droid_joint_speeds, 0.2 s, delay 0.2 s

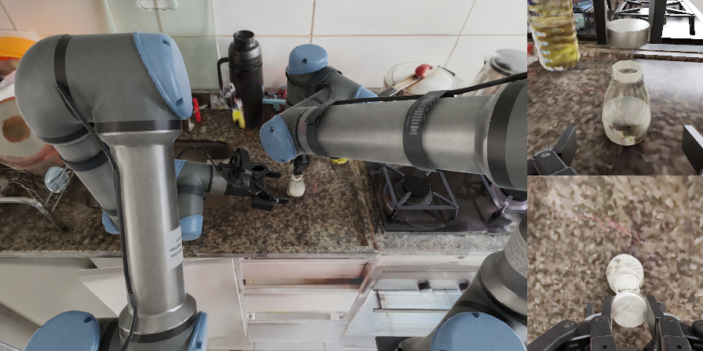R joints -49 -100 -113 -57 90 120, 465 -71 113, 0 0 -100, -98 -18 0, 31. L joints -86 -131 -134 11 23 72, 459 -42 31, 16 -91 -38, -98 -18 0, 87. Camera -114 1 758, 65 1 -76, 1 -100 -1

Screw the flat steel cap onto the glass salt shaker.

[0.00, -0.04, -0.04, 0.08, 0.00, 0.00, 1.00, -0.07, -0.07, 0.06, 0.17, 0.02, -0.17, 0.00]
